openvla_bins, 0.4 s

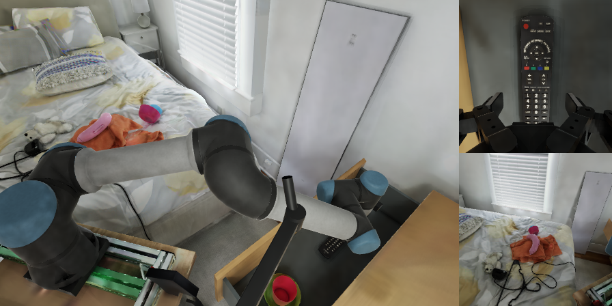R 431 294 920, 0 73 68, 61 54 -58, 80. Camera 752, 0 -74 -67

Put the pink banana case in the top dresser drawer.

104 51 69 128 128 128 240
